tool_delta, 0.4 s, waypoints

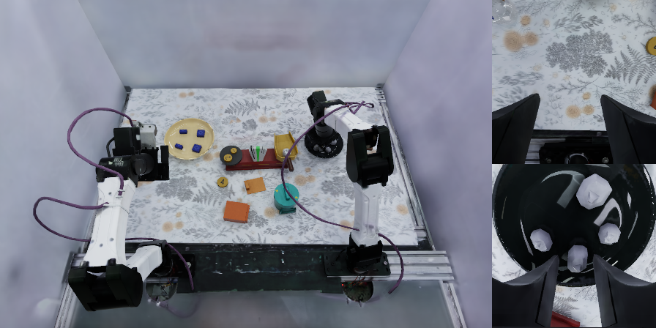R 266 936 620, 31 92 23, 56 2 -83, 38. L -295 775 416, 0 82 57, 100 0 0, 68. Camera 968, -2 87 50, 100 2 0

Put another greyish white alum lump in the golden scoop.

R496503506498499499462 L500500500500500500501
